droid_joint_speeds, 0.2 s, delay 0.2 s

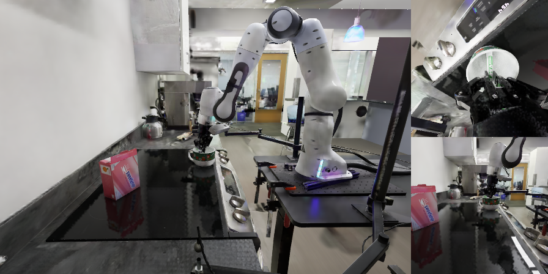R joints -15 20 -5 -138 -8 168 26, 499 -189 70, 14 -11 -98, 63 78 0, 18. Camera 490 814 433, -1 -96 -27, -100 1 0

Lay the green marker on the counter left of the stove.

[-0.01, -0.45, 0.02, -0.08, 0.02, -0.37, -0.04, 1.00]
